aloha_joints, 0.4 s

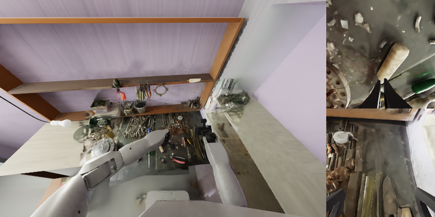R joints 5 -8 0 98 0 -40 0, 601 -284 200, 79 -8 -61, 1 -99 14, 89. L joints 34 27 -70 -82 -48 19 76, 490 58 86, 3 8 -100, -83 56 2, 5. Torso joints -52. Base. Camera 155 61 924, 69 0 -73, 0 -100 0
[0.591, 0.477, -1.224, -1.434, -0.832, 0.332, 1.328, 0.05, 0.094, -0.138, -0.002, 1.709, 0.001, -0.704, -0.003, 0.99, -0.052, 0.000, 0.000, 0.000]

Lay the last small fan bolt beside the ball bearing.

[0.543, 0.511, -1.255, -1.579, -0.874, 0.429, 1.352, 0.01, 0.094, -0.138, -0.002, 1.709, 0.001, -0.704, -0.003, 0.99, -0.052, 0.000, 0.000, 0.000]
